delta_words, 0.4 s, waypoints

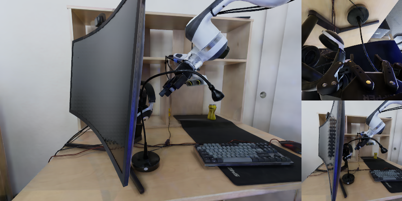R 59 67 583, -65 69 -32, 31 -14 -94, 55. Camera 348, 0 16 99, 100 0 0

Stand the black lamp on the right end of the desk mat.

R right 14 down 25 near 29 tipaway 10 ccw 2 tipright 5 open 1
